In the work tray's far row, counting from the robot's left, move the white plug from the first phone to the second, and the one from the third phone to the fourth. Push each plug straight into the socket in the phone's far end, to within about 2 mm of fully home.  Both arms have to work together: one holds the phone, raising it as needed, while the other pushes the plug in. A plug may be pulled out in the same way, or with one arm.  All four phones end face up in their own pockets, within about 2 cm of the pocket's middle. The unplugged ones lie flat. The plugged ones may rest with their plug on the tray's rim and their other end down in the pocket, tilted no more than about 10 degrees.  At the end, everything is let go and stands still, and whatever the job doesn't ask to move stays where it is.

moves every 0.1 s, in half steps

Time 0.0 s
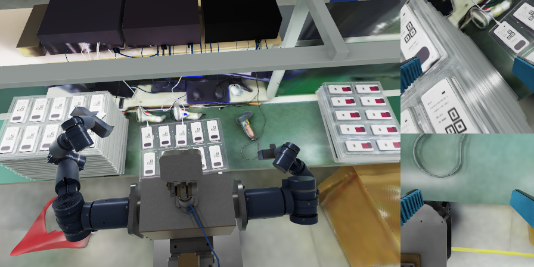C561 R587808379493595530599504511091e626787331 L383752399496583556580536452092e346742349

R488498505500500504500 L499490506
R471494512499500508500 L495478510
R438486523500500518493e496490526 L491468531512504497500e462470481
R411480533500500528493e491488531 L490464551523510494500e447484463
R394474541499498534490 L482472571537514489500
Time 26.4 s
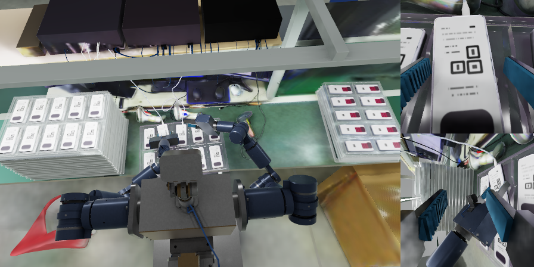C561 R478787419411534529537593506041e584789344 L441827425484568572598501521073e410794319

R502506504503502494500 L498454500500500500485
R503510506507502487500 L498436498500500498485
R505518510515504471510 L483416490506504482485
R509526515520508458510 L465404483511510469489
R510534519525510448512 L456412480513510465489e440524477
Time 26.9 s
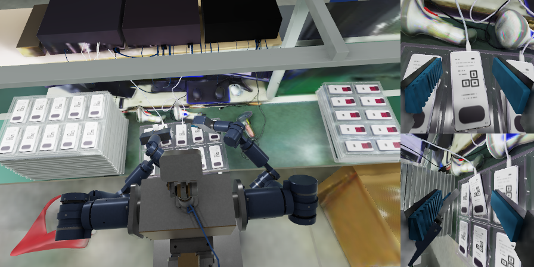C561 R481793422424552538560579512054e581786347 L437806423497565576598485516048e406795319

R512538523529510440509 L460416480513508463492e441518481
R512538525531510438512 L467436483511508471493
R512536525529510438509 L475452486508506481495
R490542517527510440508 L483468490505504486500
R469546511529510444506 L488478495503502490500
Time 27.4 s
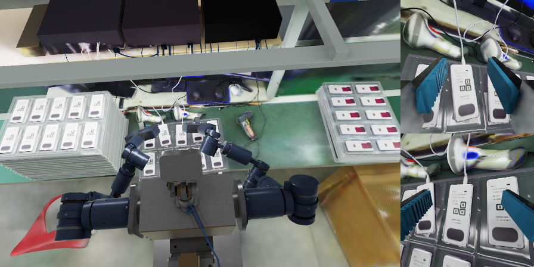C561 R482805427464571560593531519074e566777352 L430792419514557581593464509040e397798315

R440554501524508450500 L494488497
R420558495522506456500 L498494498500502498500
R434550492515504471500
R458540494510502483500e432458474
R478532496505500492500e467474489
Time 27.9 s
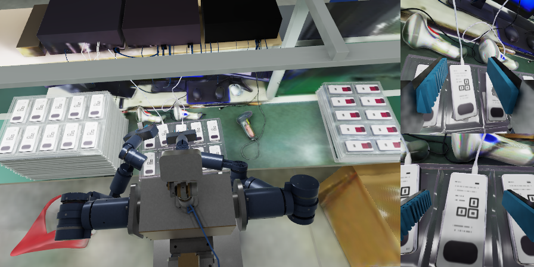C561 R468819427488569572599500517075e542766346 L429791419516557581592462508040e396798315

R492526501
R498516502
R500508500
hold
Re501494508
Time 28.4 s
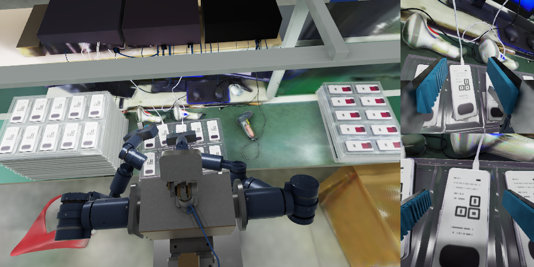C561 R468822427488568572599499517075e541765345 L429791419516557581592463508040e396798315

Re501494508
hold
hold
hold
hold
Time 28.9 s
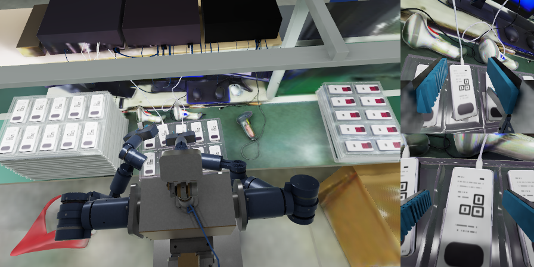C561 R467822426488568572598500517075e541765345 L429791419516557581592463508040e396798315

R504510500
R506520503
R506524503
R504524500502500500500
R502522500
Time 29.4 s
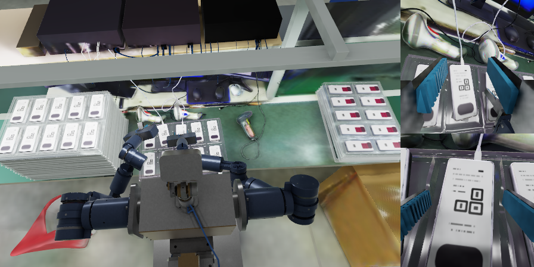C561 R468827427488568572599500517075e541766345 L429791419516557581592463508040e396798315

R500520500e498492504
R500512500500500500471e499488510
R502504502500500500471
R500502500500500500483
R500502500500500500483
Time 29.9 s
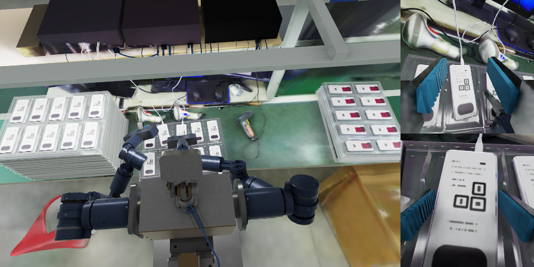C561 R468829427488568572598499517063e541765345 L429791419516557581592463508040e396798315

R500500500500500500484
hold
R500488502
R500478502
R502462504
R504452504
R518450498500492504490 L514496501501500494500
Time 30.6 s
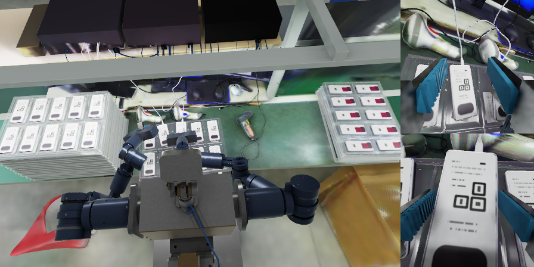C561 R468821426486568572598500519063e547765350 L429791419516557581592462508040e397798315

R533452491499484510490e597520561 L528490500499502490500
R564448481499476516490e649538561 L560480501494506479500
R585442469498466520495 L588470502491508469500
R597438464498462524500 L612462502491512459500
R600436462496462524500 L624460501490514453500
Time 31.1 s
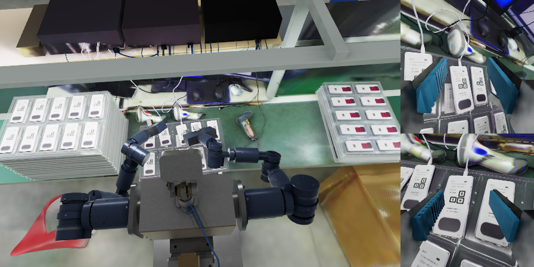C561 R486805419454564562587517546047e584773361 L450785419537555575579439505040e406795319

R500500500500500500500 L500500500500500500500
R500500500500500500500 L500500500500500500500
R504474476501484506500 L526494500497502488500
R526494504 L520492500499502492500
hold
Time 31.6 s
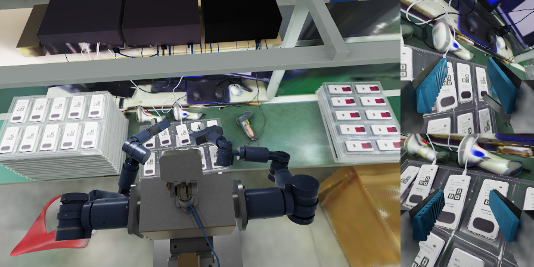C561 R489803419451563560585519549046e593773361 L454783419541553574576435504040e409794319

hold
hold
L494490499
L488480499
R490506503498504496500 L486478499
R479512510499508494500 L486480499e474494524
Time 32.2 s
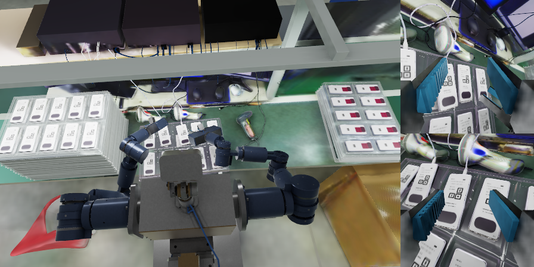C561 R487804419453564561586518548046e588772361 L452780419541554574576435505040e408793321

R454524520497514486514 L490486499e470496522
R433536530498520478514 L494492499
R421536531498522474516
R419536531496522474511e327448461
R440534519497516484506e373466455
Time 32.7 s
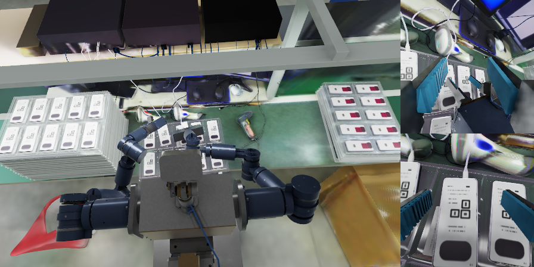C561 R471814427479573565595500531073e556763359 L450778419541554574576435505040e405793324

R463534505499508492500
R488530503 Le488500505
R492524499 Le486500505
R498516500
R500508500
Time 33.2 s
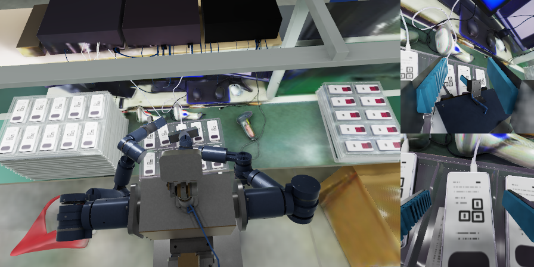C561 R469821428483574565596497528075e547762354 L450779419541554574576435505040e404793324

hold
hold
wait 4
R504508498
R506516497500500504500
R506520499
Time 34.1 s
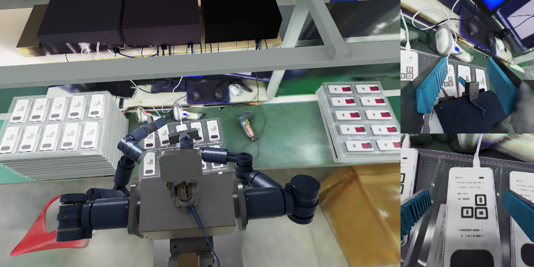C561 R468823427482574565596499528075e548763353 L450779419541554574576435505040e403793324

R506524501
R502520498
R502518500
R500510500500500500471
R500506498498500500471
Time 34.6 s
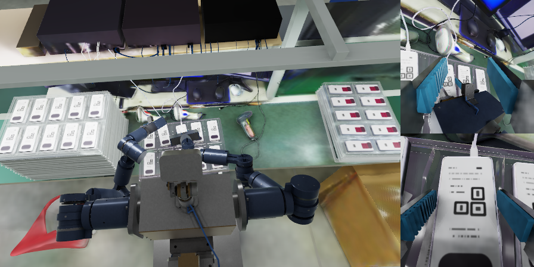C561 R469827427481574565596499528061e549765353 L450779419540554574576435505040e403793324

R500504500500500500485
R500500500500500500485
R500500500500500500485
hold
R500488502
R500476502
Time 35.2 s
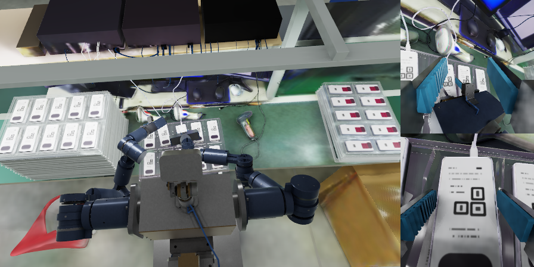C561 R469826427481574565596500528062e550765353 L450779419541554574576435505040e403793324

R502464504
R502454504500498502490
R516452497499494506490
R531454493501492510490
R562450481501484516490 L512498501498502496500
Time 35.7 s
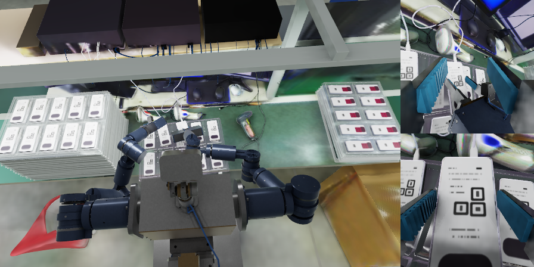C561 R471815426475573564595504532062e557765359 L450779419541554574576435505040e403793324

R581442469500478524490 L526496500499504492500
R595440466500478528490 L558488501496506482500
R598438462500476528490 L584482501492506473500
R589444466500476524490e643530470 L596492500491508465500e518498498
R579450471500480522490e623520464 L600504499489510461500e503506488
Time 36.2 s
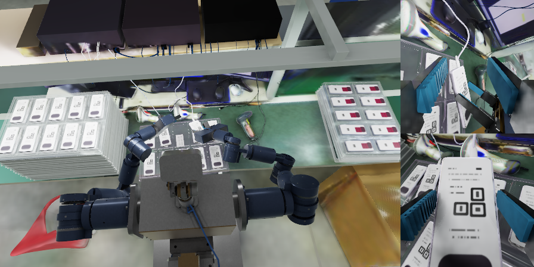C561 R495797416443562554580526554062e600775358 L470776419557546568559419505040e409792324

R558462475498486518490 L587532495489512461500
R546472484499490514490 L577552495490512457500
R529480488499492510490 L556548505492508471500
R521488492499494506490 L541532516495504486500e488502503
R510494495 L529516517e487496515
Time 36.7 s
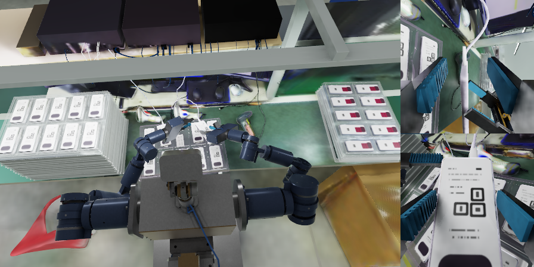C561 R504791412433557548572534560062e616775353 L486786421572534560537408508040e408795318

R506496499 L519512516
L511504511
L506502504
hold
Le487500507
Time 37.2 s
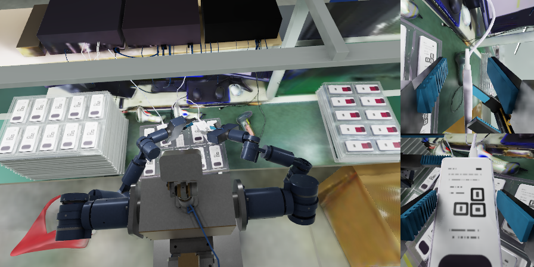C561 R504791412433557548572535560062e617775353 L488787422572534560537408508040e408794320

Le487500507
hold
hold
hold
L509504507
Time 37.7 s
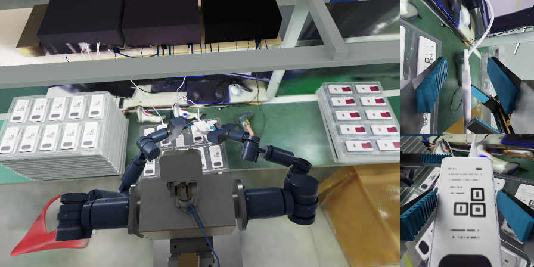C561 R504791412433557548572535560062e617775353 L489787423572534560537408507040e407794320

L519510512
L527512518
L532514521
L527510516500498500500
L519508514e490492521
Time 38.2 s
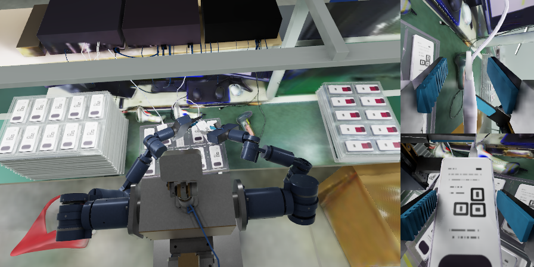C561 R505791412433557548572535560062e617775353 L495790426572534560538408508040e411792322

L511504509498500500460e478494522
L504502504500500502460
L502500502500500500479
hold
hold
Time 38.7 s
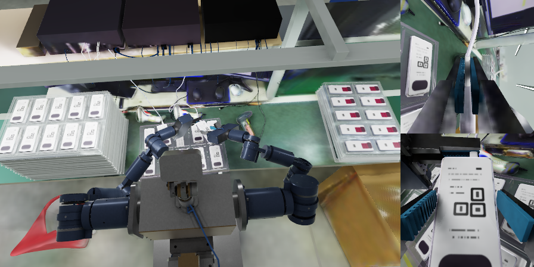C561 R505791412433557548572535560062e617775353 L496791428572534560537408508005e409791325

hold
hold
L496498506
L491496511
L489496515
L487496517
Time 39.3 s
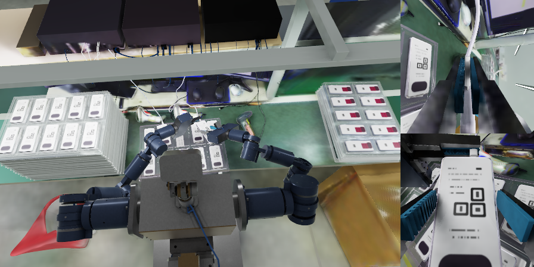C561 R505791412433556548572535560062e617775353 L496790429572534560537407509005e407790327

L480492528e471486530
L475490538e467480537
R490506505500504498490 L487476537
R479514510500508496490 L503462530
R454528518499516488490 L526436528
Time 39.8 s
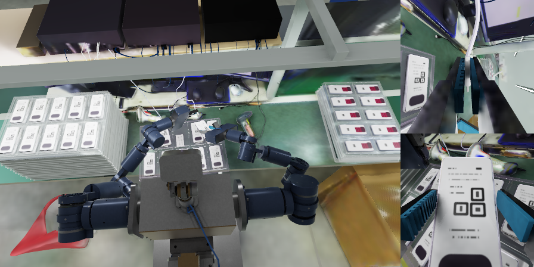C561 R503792413435557550574533558062e614776354 L492785438572534560537408508005e403785335

R433538528497522484490 L540418528
R411544536498528480490 L546412528
R400552542496534476490 L544418528
R392550539498534474490 L534434521e506444545
R394550539498532476490 L525448516e493454540
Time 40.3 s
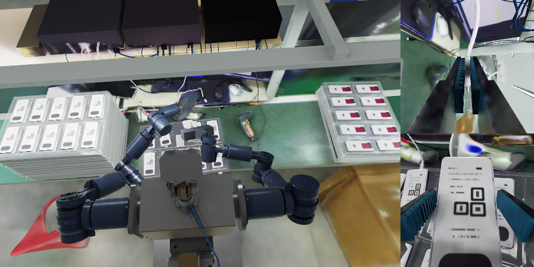C561 R482807423465570562593518532062e574772360 L503765444572534560536407509005e411771347

R409550532498528480490 L515466511
R424546524499522484490 L511476507
R453544514499514490490 L506486504
R474540504498506496490 L502492502e481486514
R490532501 Le475488516
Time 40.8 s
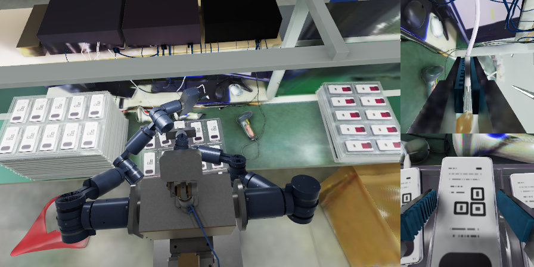C561 R466821430486574565599505515061e540759349 L505760446572534560537407509005e410765351

R494524497
R496514498
R500508500
hold
Le490494505
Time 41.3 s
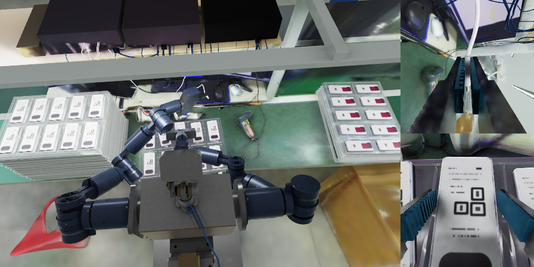C561 R466823430486575565599505515061e538759347 L505760446572534560537407508005e408765352

Le490494505
hold
hold
hold
hold
R498508498
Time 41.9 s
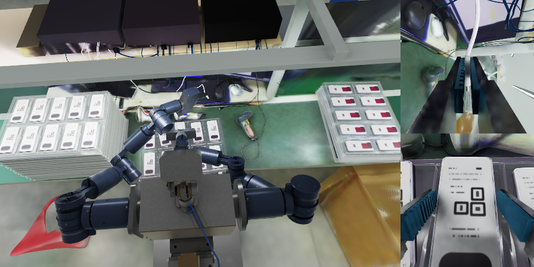C561 R466823430486575565599505515061e538759347 L505760446572534560537407508005e407764353

R498514498502500500490
R498518498
R500520500
R500516500
R500514500
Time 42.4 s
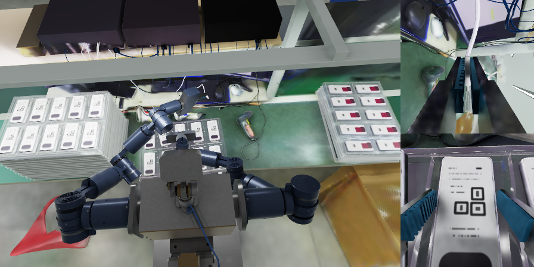C561 R466828429486574566599505515061e537759346 L505760446572534560537407508005e407764353

R500510500500500498514
R500506500500500498511
hold
hold
hold
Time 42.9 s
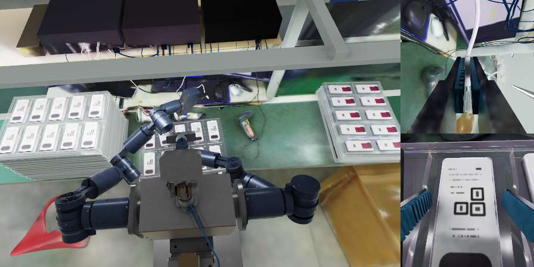C561 R466830429487574566599504515072e536758345 L505760446572534560537407508005e407764353

hold
R500488500
R500478500
R502464502
R506452503
R522462504
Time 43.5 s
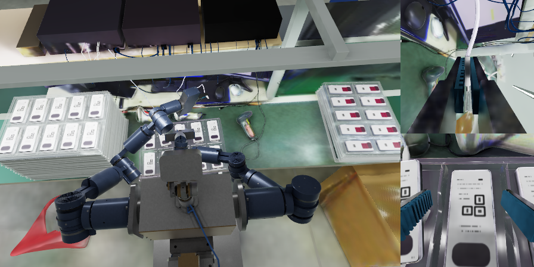C561 R465822428486574565599505516072e539756351 L505760446572534560537407508005e407764353

R542478508
R574490508501500494500
R591492510501498492500
R589496512501500494500
R581496511501500494500e569534514
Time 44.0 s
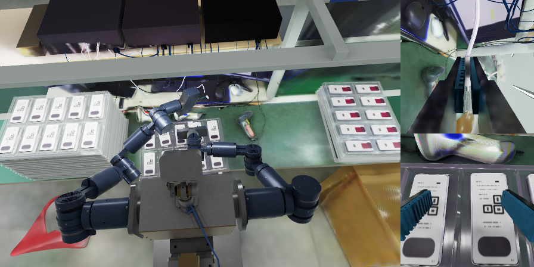C561 R484818430488574566599501517072e559761362 L505760446572534560537407508005e407764353

R554508505e542536498
R530524501
R512524501
R506520501
R502514500
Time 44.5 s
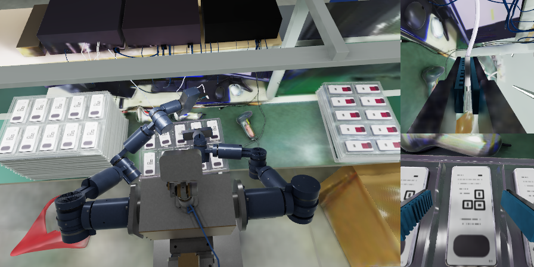C561 R490822431489575566599500517072e565766361 L505760446572534560537407508005e407764353

R500508500e495514488
Re495512488
hold
hold
hold
R502510502
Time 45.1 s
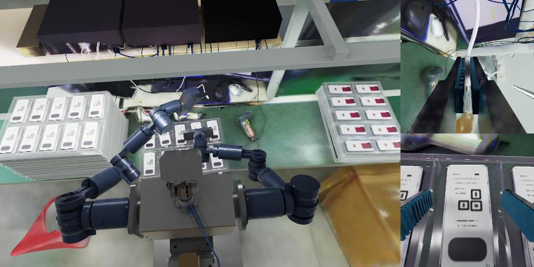C561 R491824431490575566599500516072e565768360 L505760446572534560537407508005e407764353

R504520502
R502524502
R500524502
R500522500
R500518498
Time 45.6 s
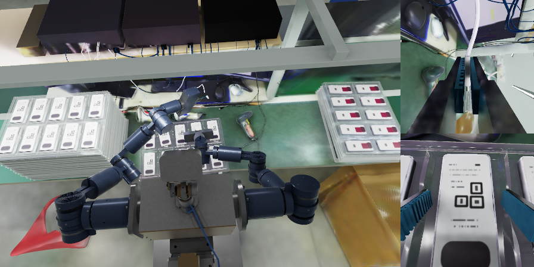C561 R491829432490575566599499516072e565770359 L505760446572534560537407508005e407764353

R500512500498500500474
R500506500498500500474
R500502500500500502485e501510492
R500502500500500500485e501510492
R500502498500500500485
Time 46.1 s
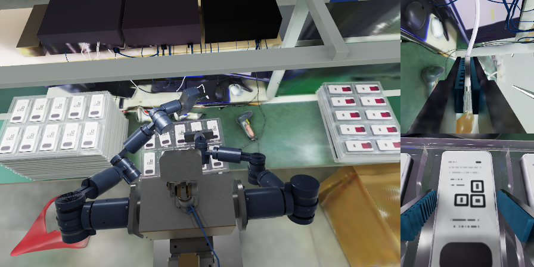C561 R491830432490575566599500516062e565771357 L505760446572534560537407508005e407764353

hold
hold
hold
hold
R500488500
R500476500
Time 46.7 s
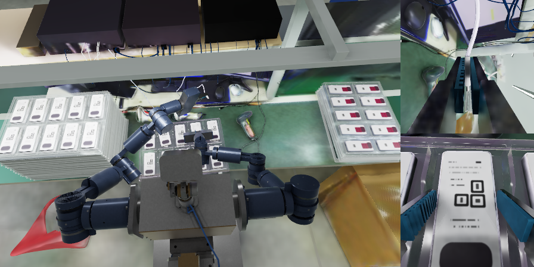C561 R490829431489575565599500517062e565771358 L505760446572534560537407508005e407765352

R502460498 L494512497
R502450496500498502490 L489522493
R511444487501488508490 L479540486
R522440476501482514490 L471554481e464540481
R542428459502472524490 L467562481e460542476
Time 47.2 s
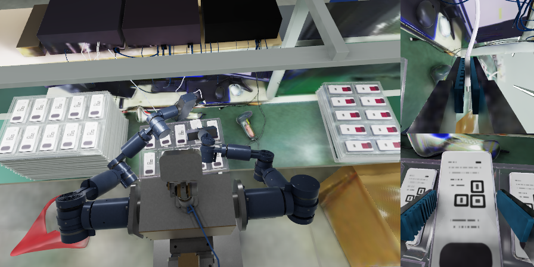C561 R492816428479574564597506524062e574771361 L501767443572534560537407508005e402770350

R549416442503462532490e654540481 L467560481
R553420442503464532490e647532470 L470560479
R549426446501466530490 L467562481
R538442457500472522490 L467562481
R531456469501482516490 L469560481
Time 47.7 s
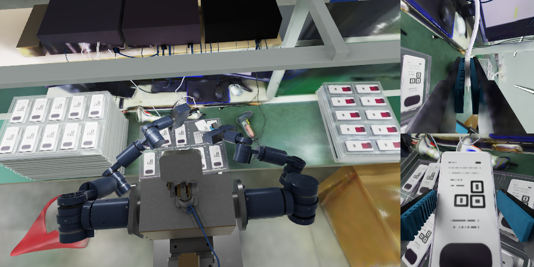C561 R504795413440561552578530555062e611775355 L492784438572534560537407509005e394781341

R520472480501488510490 L484542479
R511480485501490508490 L496528478
R507488493500494504490 L506516480
R504494496 L510510481
L507504487
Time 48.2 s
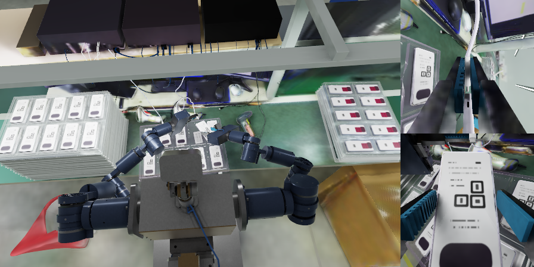C561 R506792410434558548573534560062e617775353 L492790433572534560537407508005e393786336

L505502492
hold
hold
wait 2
L504500496498500498496
L511500491498498496496
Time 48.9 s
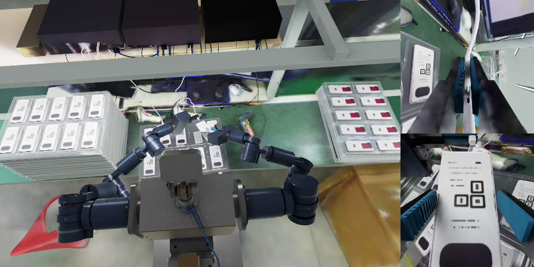C561 R506792410434558548573533560062e618775353 L493790432572534560536407509005e393787335

L509500491
L505502492
hold
hold
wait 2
L504500496
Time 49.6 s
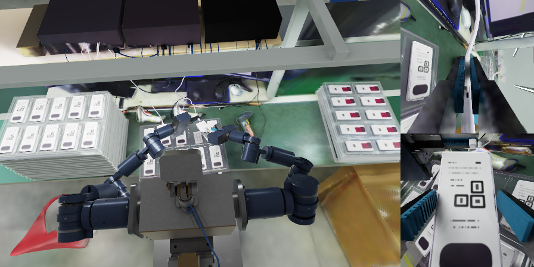C561 R506791410434558548573533560062e618775353 L494790431572533561535407509005e395788333

L507502493
L509502489
L507502489
L507502489
L509502489
